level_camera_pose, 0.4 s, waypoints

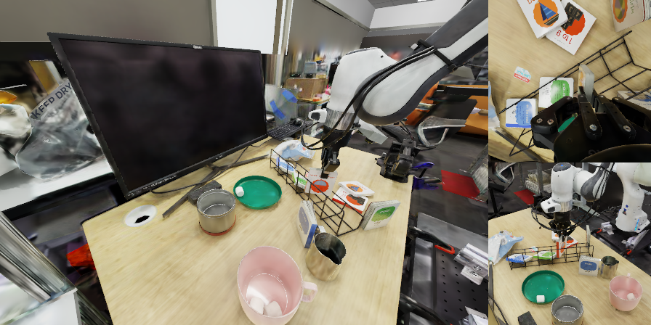R 274 320 473, 2 100 2, -23 2 -97, 14. Camera 444, 1 51 86, 100 -1 0
R569580368502600502477502403014

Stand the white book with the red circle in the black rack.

R567586370500600500477500403000
